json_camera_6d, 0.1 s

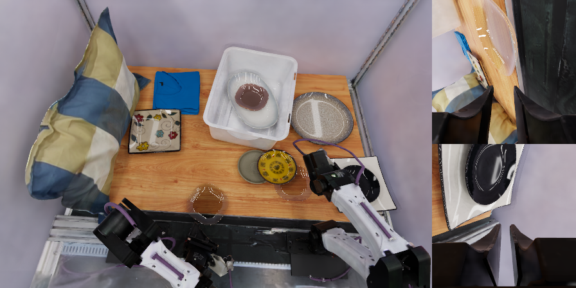R 446 143 869, 71 -2 71, 55 -62 -56, 15. L -66 283 863, 25 -43 87, -23 85 48, 25. Camera 959, 1 -47 -88
{"right": {"position": [0.446, 0.143, 0.869], "rotation": [-0.452, -0.782, 0.429, 0.546, -0.623, -0.560], "gripper": 0.015}, "left": {"position": [-0.066, 0.283, 0.863], "rotation": [0.941, 0.320, -0.111, -0.232, 0.846, 0.480], "gripper": 0.025}}

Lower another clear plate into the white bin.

{"right": {"position": [0.446, 0.143, 0.869], "rotation": [-0.452, -0.782, 0.429, 0.546, -0.623, -0.560], "gripper": 0.015}, "left": {"position": [-0.065, 0.289, 0.862], "rotation": [0.938, 0.311, -0.154, -0.201, 0.849, 0.488], "gripper": 0.026}}
